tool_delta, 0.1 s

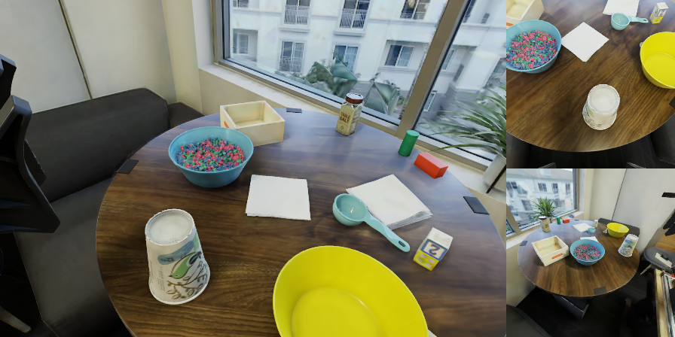R -193 190 191, 55 72 43, 61 0 -79, 73. Camera 392, 3 61 79, 100 -5 0

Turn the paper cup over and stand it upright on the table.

R503503508500496500500
